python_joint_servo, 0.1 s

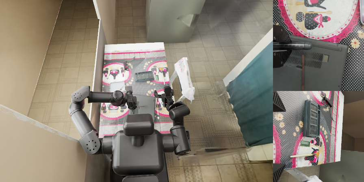R joints 2 -13 -9 -146 -33 82 -12, 487 -230 151, 82 12 -56, 15 -99 0, 108. L joints -99 35 -112 -120 172 1 72, 350 31 89, 0 0 -100, 3 -100 0, 17. Camera -117 1 1301, 46 -1 -89, -4 -100 -1
right.servo_j([0.037, -0.227, -0.157, -2.551, -0.578, 1.429, -0.206])
right.gripper.move(0.108)
left.servo_j([-1.729, 0.602, -1.950, -2.092, 2.994, 0.010, 1.253])
left.gripper.move(0.017)

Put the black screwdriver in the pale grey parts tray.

left.servo_j([-1.739, 0.605, -1.955, -2.039, 2.973, 0.123, 1.244])
left.gripper.move(0.000)
